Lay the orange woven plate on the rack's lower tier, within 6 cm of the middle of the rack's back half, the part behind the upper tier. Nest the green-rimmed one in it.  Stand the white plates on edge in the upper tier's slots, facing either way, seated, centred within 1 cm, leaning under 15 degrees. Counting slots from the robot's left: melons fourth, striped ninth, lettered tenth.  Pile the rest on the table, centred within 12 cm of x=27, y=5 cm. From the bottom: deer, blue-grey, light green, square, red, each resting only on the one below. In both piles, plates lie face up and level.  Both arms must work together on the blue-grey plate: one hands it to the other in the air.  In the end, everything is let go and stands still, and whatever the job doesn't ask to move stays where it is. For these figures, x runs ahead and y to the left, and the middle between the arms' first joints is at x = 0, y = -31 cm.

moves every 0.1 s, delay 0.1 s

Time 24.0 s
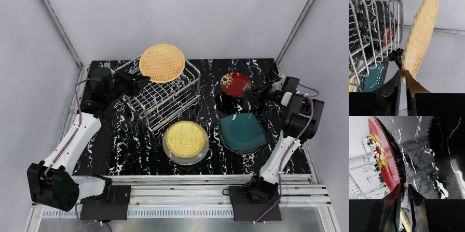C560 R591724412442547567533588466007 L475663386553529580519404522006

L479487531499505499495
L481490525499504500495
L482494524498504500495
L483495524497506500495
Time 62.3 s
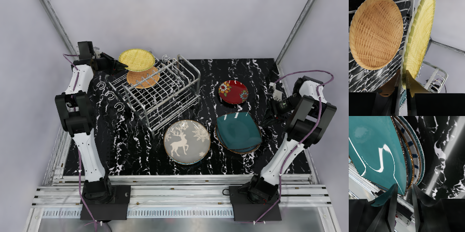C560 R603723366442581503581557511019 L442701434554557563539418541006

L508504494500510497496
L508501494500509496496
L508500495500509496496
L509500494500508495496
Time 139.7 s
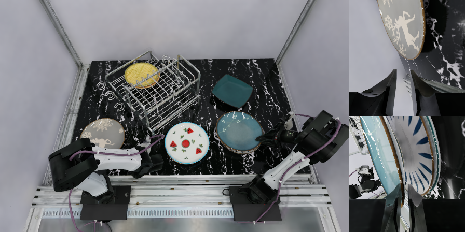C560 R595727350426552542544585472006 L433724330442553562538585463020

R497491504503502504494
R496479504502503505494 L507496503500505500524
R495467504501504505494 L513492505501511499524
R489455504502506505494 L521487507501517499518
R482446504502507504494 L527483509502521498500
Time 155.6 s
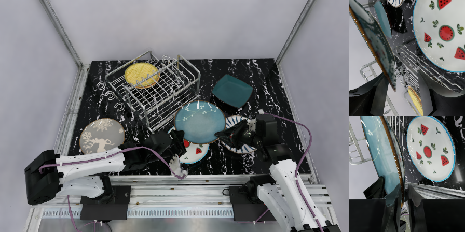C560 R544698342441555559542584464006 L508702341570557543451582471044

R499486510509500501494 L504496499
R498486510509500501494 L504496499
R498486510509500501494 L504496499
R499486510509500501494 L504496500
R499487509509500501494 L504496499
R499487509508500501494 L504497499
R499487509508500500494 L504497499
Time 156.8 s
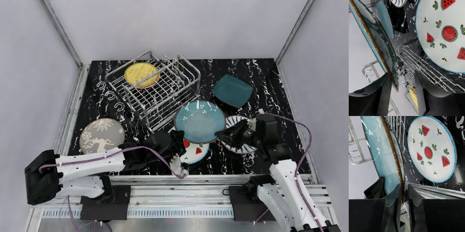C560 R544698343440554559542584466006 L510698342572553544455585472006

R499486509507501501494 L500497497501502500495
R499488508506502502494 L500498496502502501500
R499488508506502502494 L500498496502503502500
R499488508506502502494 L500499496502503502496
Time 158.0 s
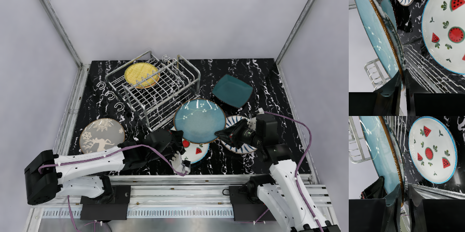C560 R544698343440553560543585468006 L510698342572553545457585470005

R500490507504502502494 L500500496502503502496
R500490507504502502494 L500500496502503502497
R500490507504502502494 L500500496502503502497
R500490507504502502494 L500500497502503502497
R500490507504502502494 L500500496502503502497
R500491507504502502494 L500501496502503502497
R500492506503502501494 L500501496502503502497
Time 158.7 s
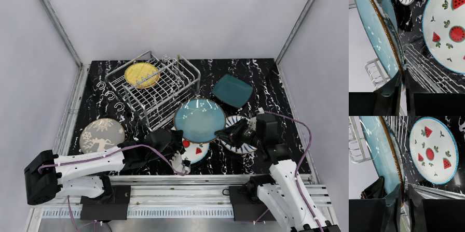C560 R544697343440552561543585470006 L510697343572552545457585470005

R500493506503502501494 L500503496501503502497
R500493505502502501494 L500503495501503502497
R500493505502502501494 L500503495501504502497
R500494505502502501494 L500504495501503502497
R500494505502502501494 L500504495501504502497
R500494505502502501494 L501504494500504502497
R501494505502502501494 L500504495500504502497
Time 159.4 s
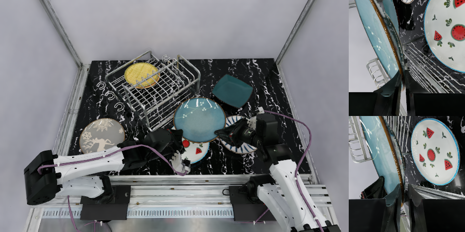C560 R544696344440551561543586471006 L509697343572552546457586471005

R501498503500503501539 L503498495501504500497
R502502502498503500539 L504491496503504498497
R503508500497502498534 L507484496504504495497
R505522495492501495500 L510473500507503491497
R509519489492501494500 L510473500507503491497
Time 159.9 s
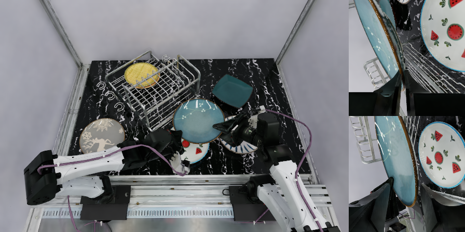C560 R543693345439546564538588473045 L509698342571554545455584470005

R513515485492501494500 L510473500506503491497
R518511479492501494500 L510473500506503491497
R521509473491500494500 L510473500507503492497
R515512473491498494500 L510473501507503492497
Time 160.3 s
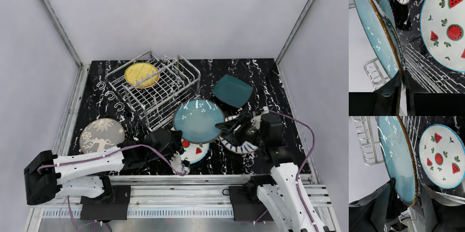C560 R547691345442545568536589472045 L509698342572554545456584470005

R511513472490495494500 L509473501507503492497
R508520470487494494500 L510471502508502491497
R509528469483495493500 L513466504509502488497
R509529470483496493500 L515461506510501486497
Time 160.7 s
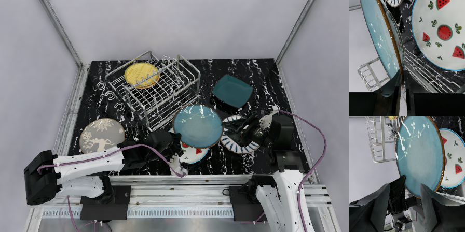C560 R551685343442540571536591478045 L507701341569559541450581468005

R506529470484495494500 L515460507510501486497
R505528471484495495500 L515460507510501486497
R505528471484495496500 L515460507510501486497
R504526471484495496500 L515460507511501485497
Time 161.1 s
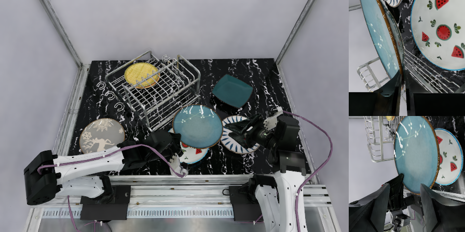C560 R554684341443542571538590478045 L507701341569559541450581468005

R502526472484495497500 L515459507511501485497
R499527473484495497500 L515460507510501485497
R497528475484495498500 L515460507510501485497
R497528477484496498500 L515460507510500485497
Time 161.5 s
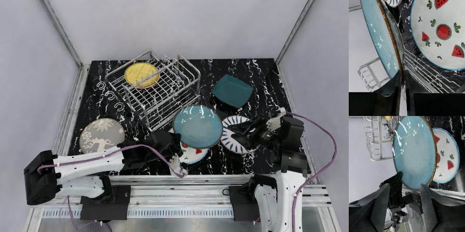C560 R555684339443542570539589478045 L507701341569559541450580469005

R497527478484497498500 L515460507510500485497
R498526479485497498500 L515460507509500485497
R498526480485497498500 L515460507509500485497
R498526480485497498500 L515460507509500485497
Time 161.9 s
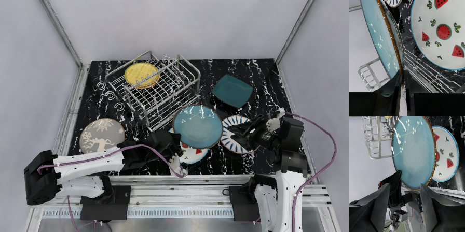C560 R555684339442543570540589478045 L507701340569559541450581469005

R498526480485497498500 L515460507509500485497
R498526480485497498500 L515460507509500485497
R498526480485497498500 L515460507509500485497
R498526480485497498500 L515461507509500485497
R498526480484497498500 L513465507508500486497
R498525481485498499500 L511471507507499488497
R498523482485498499500 L509477506505499491497
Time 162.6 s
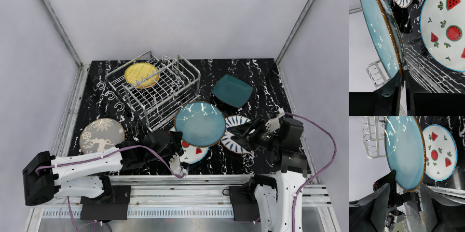C560 R555685338442545568541588477045 L509696341573553543455585473005

R498521484486499500500 L508481505504499492497
R498520484486499500500 L508482505504499493497
R498520484487499500500 L508483505503500493497
R498520484486499500500 L508483505503500493497
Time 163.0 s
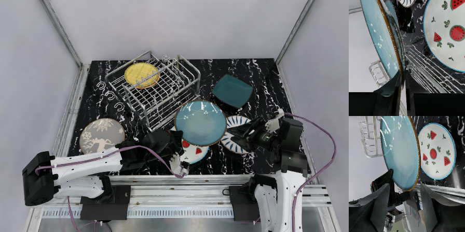C560 R555685337442545568541588477045 L509696341573552544455585474005

R498520485487499500500 L508483505503500493497
R498520485487499500500 L508483504503500493497
R498520485487499500500 L508483504503500493497
R498520485487499500500 L508483504503500493497
R498520485487499500500 L507485504503500493497
R499519485487499500500 L507485504503500494497
R499517486488500500500 L506487503502500494497
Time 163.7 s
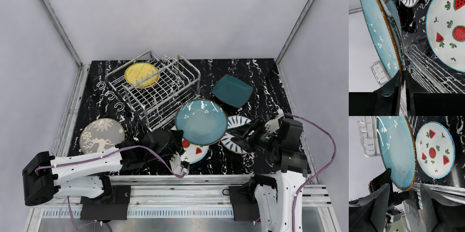C560 R554687336442547566542587476045 L510694341574550544457587475005

R499515488489500501500 L505489502502500495497
R499512490490501501500 L504491502501500496497
R499510491491501501500 L504492502501500496497
R499510491491501501500 L504492502501500496497
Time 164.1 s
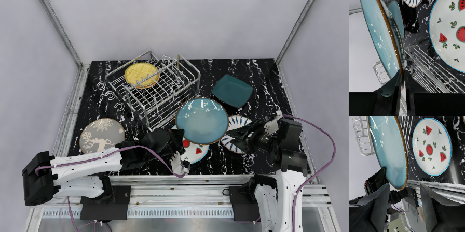C560 R555688336442549565543587474045 L511693342575549544458587475005

R499510492492501501500 L504492502501500496497
R499509491492501501500 L504492502501500496497
R511517494491501498475 L497481499503496495497
R524525496490502495475 L489469497505492495497
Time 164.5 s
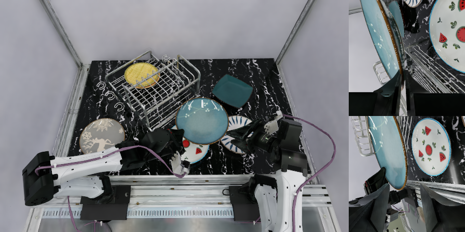C560 R555688336442549565543586474042 L510693342575549545458587475005

R523525496490501496481 L488469498505491495497
R523525494491498496500 L482465497505489494497
R520523491493494495500 L476469498505486495497
R526523493494495494500 L469474496504483497497
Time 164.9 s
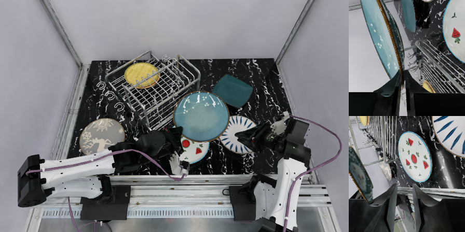C560 R566696339450558565549580466020 L508681339576539552465592481005

R530524496493496494500 L464478494503481498497
R529524496494494494500 L462479495502480497497
R529523496495494493500 L459481497502478497497
R521517494495495495500 L465489501501480498497
